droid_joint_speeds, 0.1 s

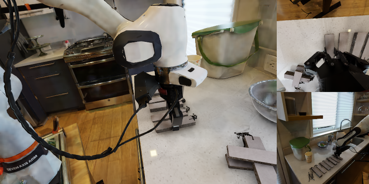R joints -16 6 -9 -134 2 140 0, 470 -211 17, 0 0 -100, 45 89 0, 35. Camera 241 -516 369, 33 80 -49, 87 -46 -17

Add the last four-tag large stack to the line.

[0.01, 0.00, 0.00, 0.00, 0.00, -0.01, 0.00, 1.00]
